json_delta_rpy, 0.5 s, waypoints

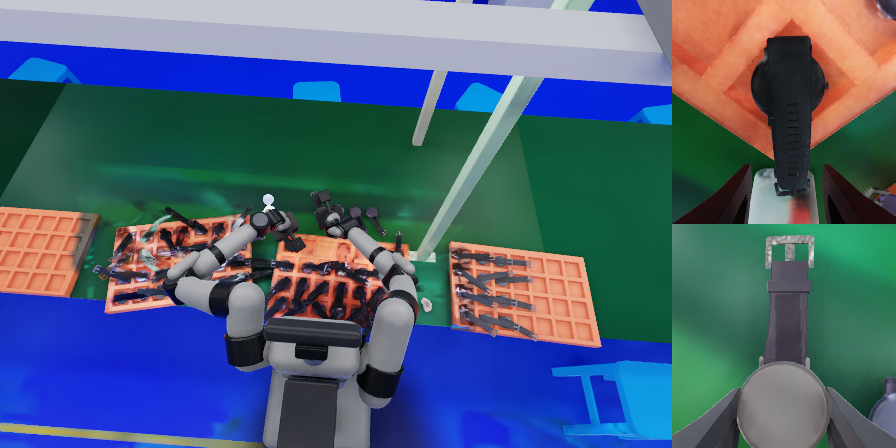R 574 53 39, 61 41 -68, 53 -85 -4, 43. L 447 179 77, 10 6 -99, -68 73 -2, 37. Camera -126 -37 1303, 46 2 -89, 9 -100 2

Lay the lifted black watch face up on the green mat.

{"right": {"position": {"x": 0.6, "y": 1.2, "z": -3.4}, "rotation": {"roll": -0.9, "pitch": -0.4, "yaw": -0.1}, "grip": 0.35}, "left": {"position": {"x": -0.8, "y": 5.3, "z": -4.9}, "rotation": {"roll": 1.5, "pitch": 0.5, "yaw": 0.5}, "grip": 0.43}}
